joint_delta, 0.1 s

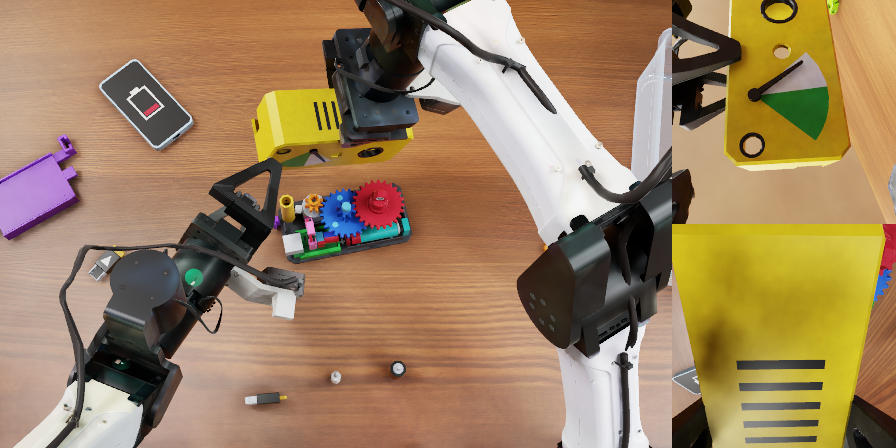R joints 29 125 126 -80 -15 107, 379 10 184, 2 31 -95, -98 -19 -8, 61. L joints -23 63 10 43 9 109, 300 102 172, 85 -50 -18, 1 34 -94, 94. Camera 19 35 906, 31 -2 -95, -1 -100 1

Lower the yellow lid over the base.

R501476500501497502459 L490528527521500504501
